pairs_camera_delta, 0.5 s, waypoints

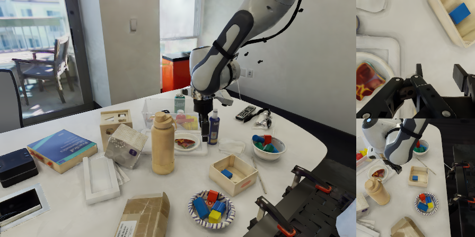R 105 71 922, 8 91 41, 2 41 -91, 47. Camera 639, 2 -88 -47

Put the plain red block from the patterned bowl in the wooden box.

position x=-2 y=+47 z=-95 rotation rx=+1.5 ry=-41.7 rz=-11.8
